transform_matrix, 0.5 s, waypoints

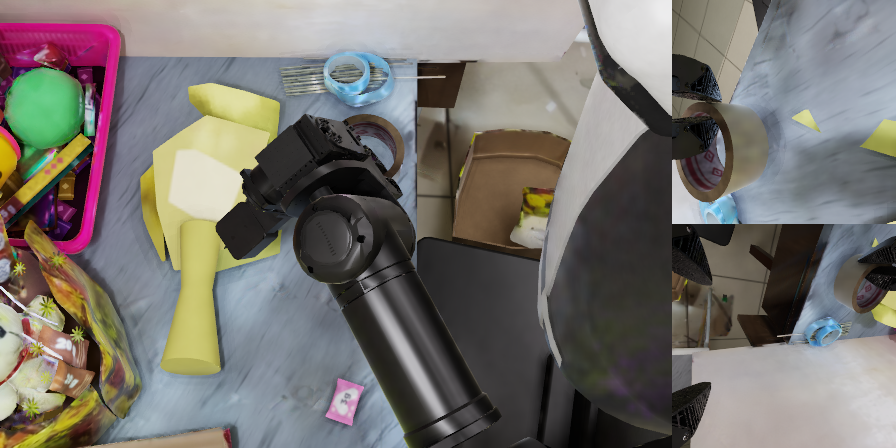R 23 -292 103, 69 -38 -62, 10 -80 59, 92. L 235 -157 59, -30 -39 -87, 72 -70 7, 12. Camera 203 253 967, 8 -35 -93, -98 -22 0
right matrix: 0.719 0.099 0.688 0.023 0.470 -0.798 -0.376 -0.292 0.512 0.594 -0.620 0.103; gripper: 0.092
left matrix: 0.633 0.715 -0.295 0.235 0.601 -0.695 -0.395 -0.157 -0.488 0.073 -0.870 0.059; gripper: 0.012

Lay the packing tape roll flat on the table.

right matrix: 0.718 0.099 0.689 0.023 0.471 -0.798 -0.376 -0.292 0.513 0.594 -0.619 0.103
left matrix: 0.614 0.726 -0.310 0.231 0.647 -0.688 -0.330 -0.161 -0.452 0.002 -0.892 0.044; gripper: 0.000
